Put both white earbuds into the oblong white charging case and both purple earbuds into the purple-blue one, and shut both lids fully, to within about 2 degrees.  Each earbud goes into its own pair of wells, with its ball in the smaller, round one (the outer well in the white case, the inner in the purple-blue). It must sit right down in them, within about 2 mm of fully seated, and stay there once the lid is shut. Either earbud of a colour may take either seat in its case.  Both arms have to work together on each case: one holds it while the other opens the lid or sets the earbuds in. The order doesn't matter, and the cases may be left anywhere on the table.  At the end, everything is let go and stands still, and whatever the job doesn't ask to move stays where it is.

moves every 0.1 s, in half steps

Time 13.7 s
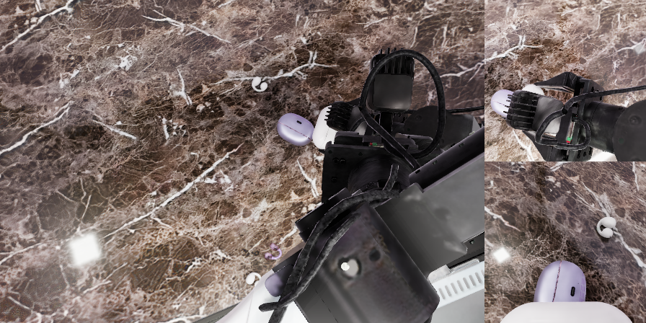C579 R531667294425557533532487594068 L536619279522578559598481488041

R461414426535458542500 L494500489500498500500
R467412422535458542500 L487494478503498499500
R472414424531462540500 L470486456503496499500
R478414431529466542500 L457458435507494494500
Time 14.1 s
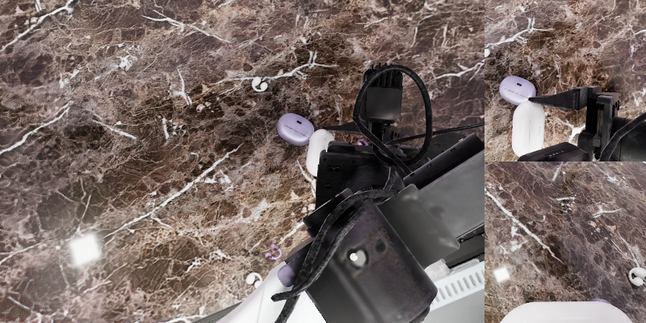C579 R527661284414545524515476596068 L533626276517582555599487489041

R484418442525472540500 L452422427513492488500
R488414444522472541500 L444414424516490487500
R493418443521474539500 L441426427513490490500
R497422443521474539500 L435448425510490496500
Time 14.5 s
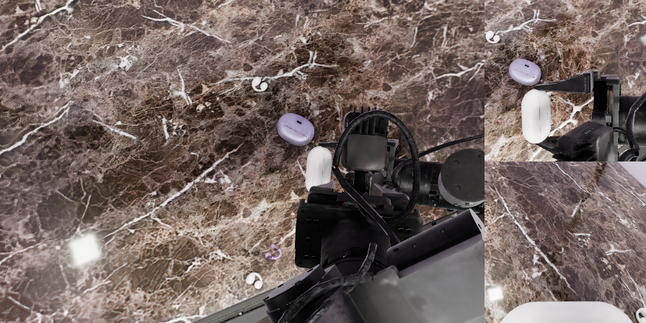C579 R525655277407533517506468594068 L528618264520579558598484489041

R500432452517480533500 L446462442507490499500
R504432452516480535500 L443468438506490500500
R509428450516480535500 L440468435506490502500
R512426442517476537500 L434472424507490505500
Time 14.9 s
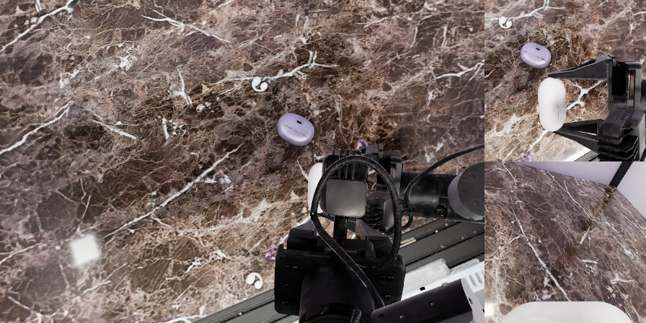C579 R525650270404524511500460592068 L522616255518580558598485490041

R517416429522472543500 L463474421510490497500
R524408423525470546500 L496480425514488491500
R523420438518476542500 L504486452514488491500
R526424446517480539500 L522504466512490492500
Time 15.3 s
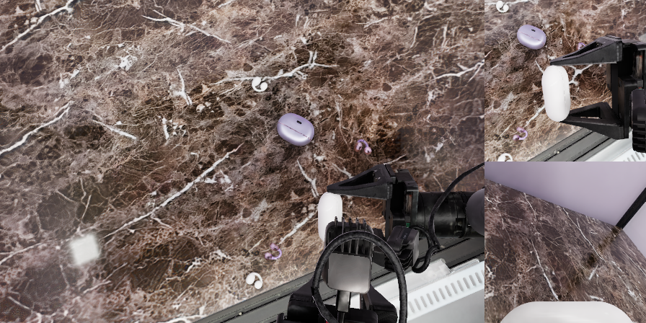C579 R526644261401512500494451587068 L523615242520578560598483489041

R527430453513482538500 L535514477511490494500
R531438450514482534500 L550522477511494494500
R529444460510484530500 L549522479509496495500
R530438462511486532500 L538518487508494497500
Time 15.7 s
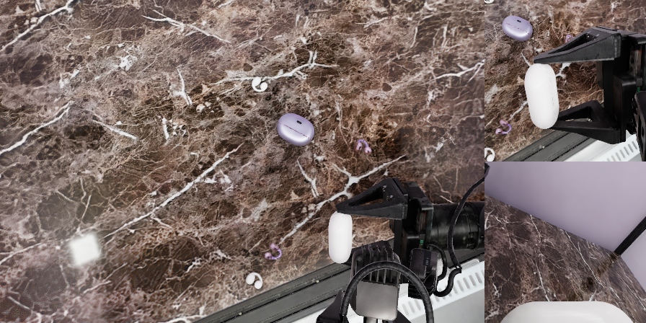C579 R528640255400505493492444583068 L530619238521577560598482489041

R532436463510486534500 L523506496508492497500
R535436460510484534500 L516500498510494497500
R534438464506486533500 L517498496510496496500
R529444475503490529500 L513490499510496496500
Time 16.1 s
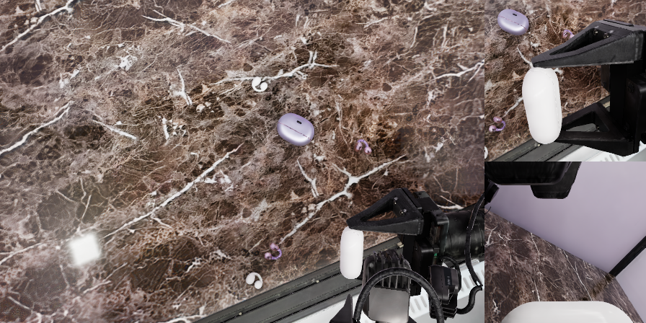C579 R530636250401497488492439579068 L532621236520577560598483490041

R528448479502490527500 L508486501509496495500
R526454483501492524500 L503488503508496497500
R528456483501490524500 L500488504508496497500
R529458481501490524500 L501486503508496497500
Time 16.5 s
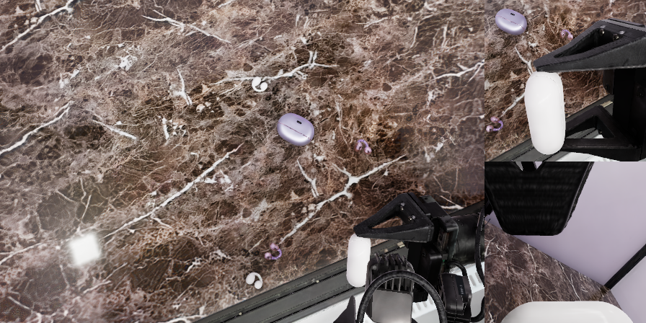C579 R531634249401492485494437577068 L533622236520577561598483490041

R526468484500492517500 L500486504508496497500
R522478487497494512500 L500486504508496497500
R519480490496494509500 L500486504508496497500
R517482494496496509500 L501486503508496497500
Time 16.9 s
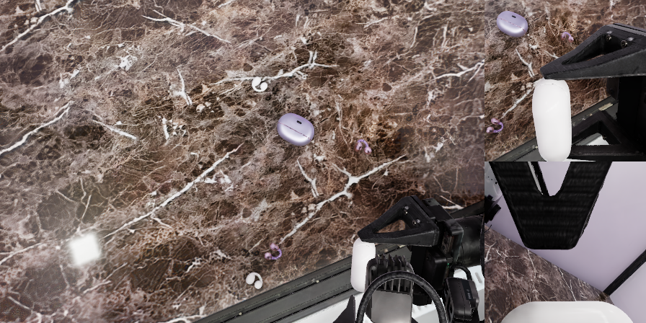C579 R532633247402491484494436577068 L533621237519576562598483491041

R517484496496496509500 L501488503506498496500
R517484496496496509500 L501490503
R517484496496496509500 L501494503
R517484496498496510500 L499496502
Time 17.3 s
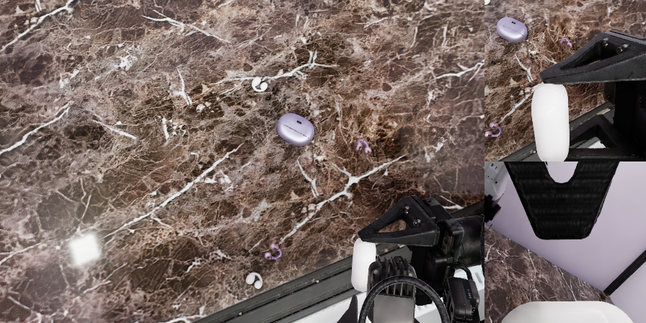C579 R533633248402491484493436576068 L533621237520574564598482491041

R515482495498496510500
R511478494498496510500
R507480494497498507500
R503490497
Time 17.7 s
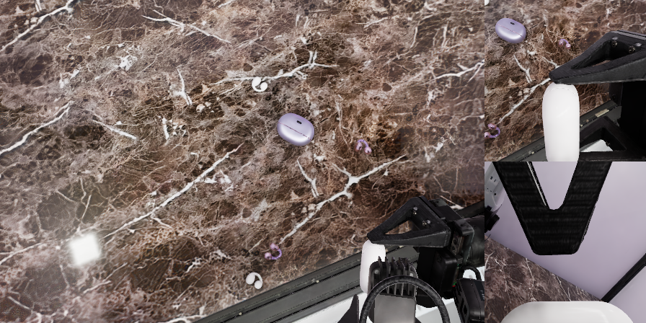C579 R534630247403486482495437577068 L534620237520574564598481491041

L496498499
R499506504 L496498499
R499508504 L496498499
R499508504
R499506504
R499506504
R497506503
R497506501
R497504501
R499506502
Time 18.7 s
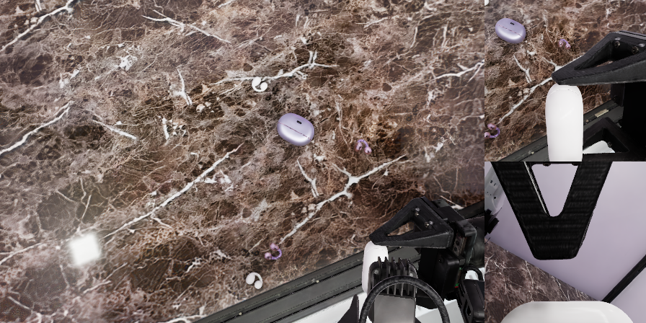C579 R534630246403486482495437577068 L534620237520574564598481491041

R497506501
R497504501
R498504499
R498504499
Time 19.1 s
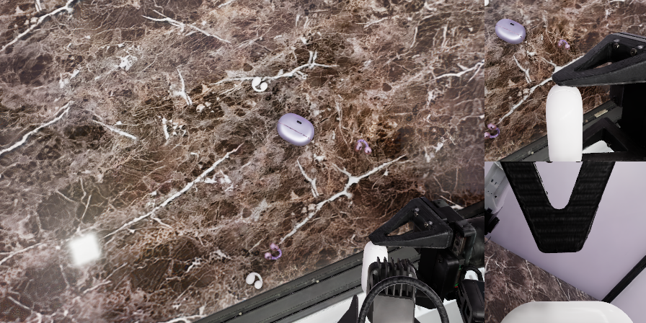C579 R534630246403486482495437577068 L533620237521574564598481491041

hold
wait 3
L509504506499500497500
L516508513500500494500
L517518522500502494500
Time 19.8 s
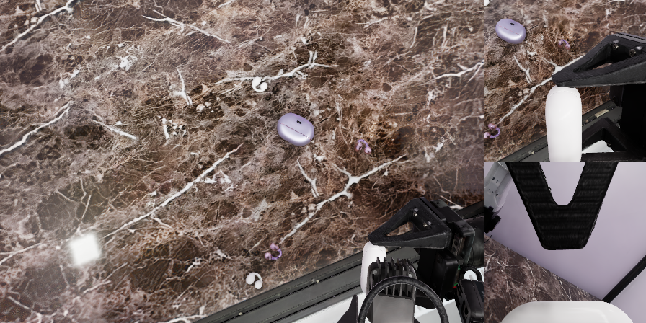C579 R534631246403487482494436577068 L534620237521574564598480491041

L518526525500502494500
L513522527
L513514527500502494500
L513508522500502494500
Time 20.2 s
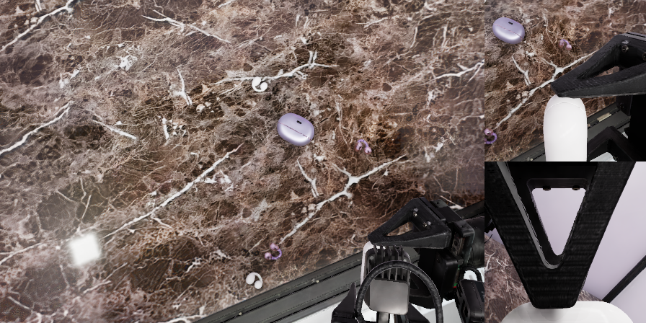C579 R534631246403487482494436577068 L534625240521574564598481491041

L510510519
L510510517
L509510516
L509508516499502497500
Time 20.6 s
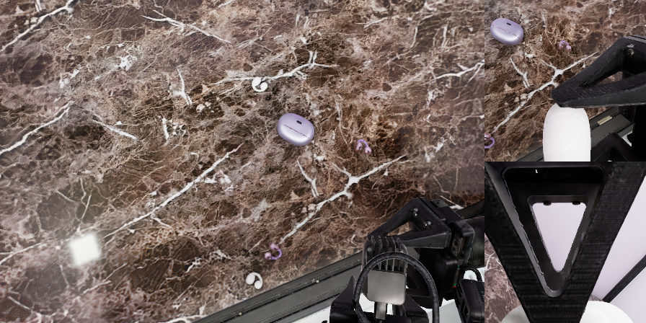C579 R534631246403487482494436577068 L534626241521574564598480491041

L505506515
L502504512500500500500
L503504508
L504502506
L504502506
L503502508
L504502506500500500495
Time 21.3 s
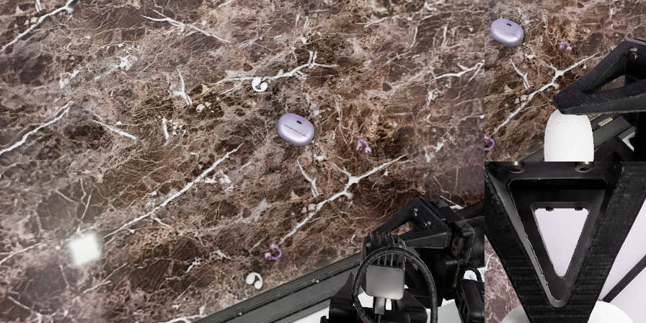C579 R534631247403487482494436577068 L534627242521574564598480491040

L504502506500500500495
L502502505500500500491
L502502505500500500491
L505502504500502500491
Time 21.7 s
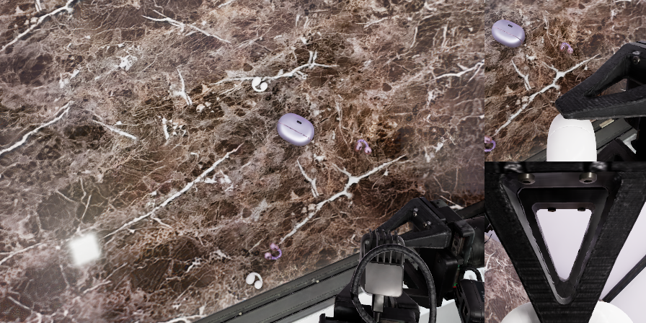C579 R534631247402487482494436577068 L534627243521574564598480491029

L504502501498502499491
L504502500498502499491
L502502501500500500491
L500502500499500502491
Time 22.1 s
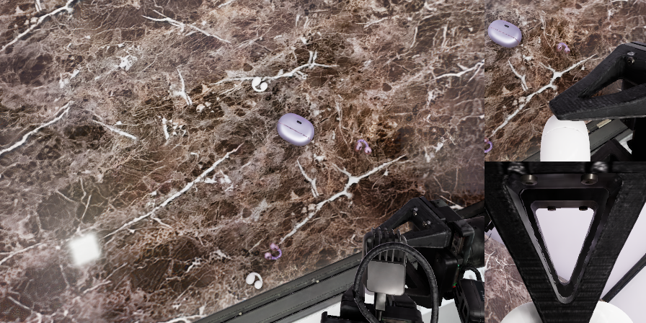C579 R534631247402487482495437577068 L535627243522574564597480491022

L500502500499500502495
L500502500499500502495
L500502500500500500495
L500502500500500500506
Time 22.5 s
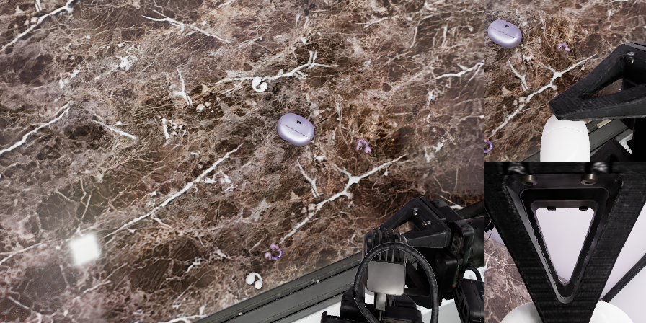C579 R534631247402487482495437577068 L535627243522574564597480491022

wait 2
L509496499501504492500
L519492501501510481500
L518490499503518471500
R500496500 L517486496503528460500
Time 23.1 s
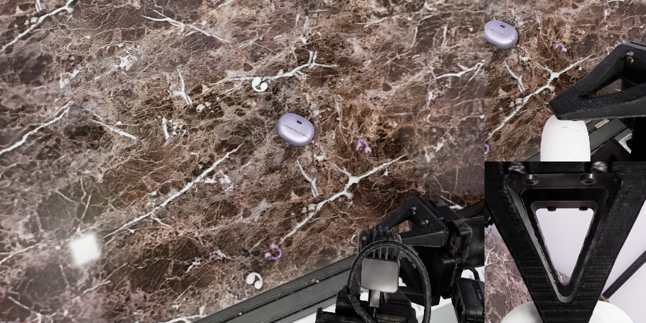C579 R534632247402489484494436577068 L534628243527573563596476488022

R501492498 L516482493503534454500
R503488499500498506500 L516478491505540450500
R503486497500498506500 L516476491506540448500
R503486499500498506500 L514476491506542448500
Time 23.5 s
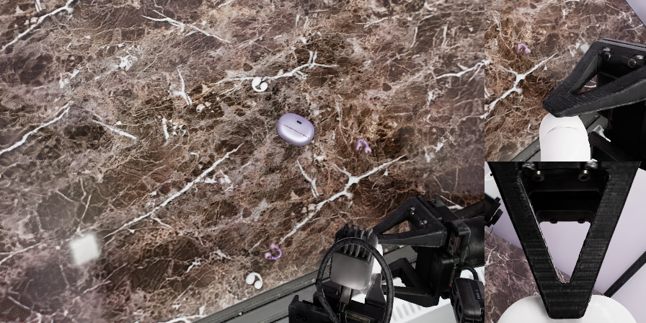C579 R534632247402489483494437577068 L533628243547566559588460474022

R503488499 L514476491506542448500
R503488499 L513476490507544451500
R503490499 L512478487507542451500
R503492499 L512480487507542451500
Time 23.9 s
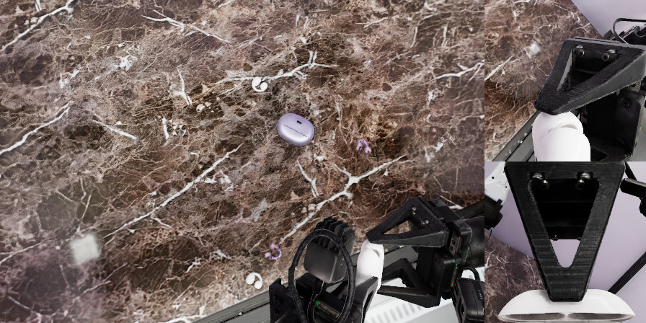C579 R534631247402488483494437577068 L532627242572550547569441457022

R503494499 L510482487507542451500
R502496501 L507482488507544451500
R502496501 L507482488509544452500
L505484487509544452500
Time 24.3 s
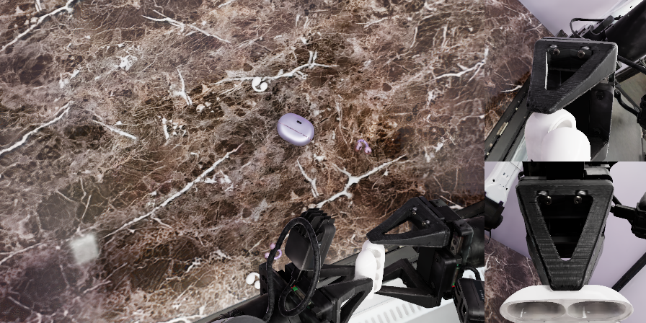C579 R534631247402487483495437578068 L531626242589533533546430446022

L503486486509542452500
L501486486510542452500
L500490489509540452500
R499504502 L497492490508540454500
